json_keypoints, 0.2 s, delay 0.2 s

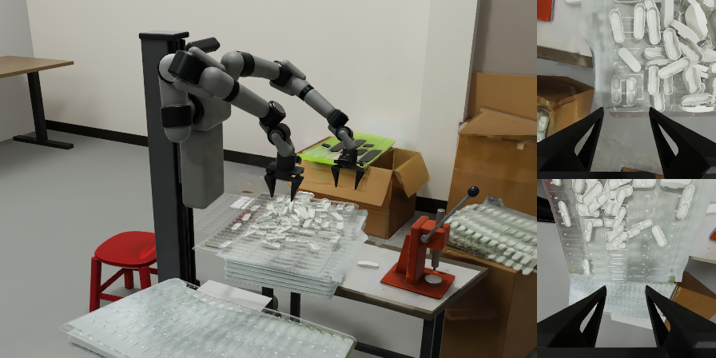R 330 -148 269, -9 -2 -100, 100 5 -9, 59. L 423 282 163, 0 -34 -94, -100 -3 1, 69. Camera 872 -1632 899, -35 87 -34, 93 37 0
{"right": {"points": [340.7, -145.6, 388.7, 291.1, -149.5, 272.6, 369.5, -145.9, 265.7]}, "left": {"points": [422.1, 322.7, 275.9, 378.1, 280.9, 163.2, 467.2, 283.4, 162.8]}}

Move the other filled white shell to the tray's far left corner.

{"done": true}
